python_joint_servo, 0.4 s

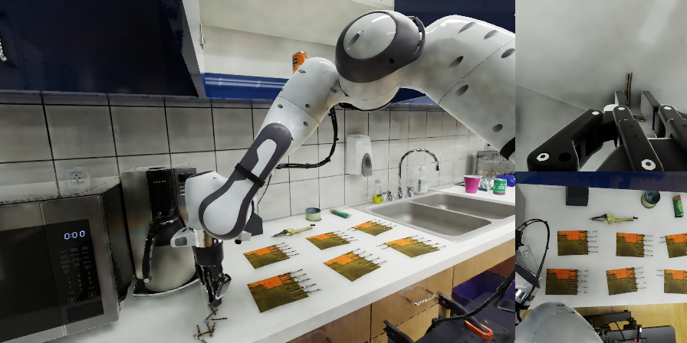R joints 20 43 21 -106 -23 142 -60, 478 407 13, -2 -2 -100, -92 -39 3, 20. Camera -46 487 424, 91 -39 -13, -40 -91 -5
arm.servo_j([0.356, 0.742, 0.361, -1.843, -0.406, 2.479, -1.043])
arm.gripper.move(0.020)

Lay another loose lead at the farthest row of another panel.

arm.servo_j([0.353, 0.749, 0.355, -1.851, -0.419, 2.521, -1.056])
arm.gripper.move(0.018)
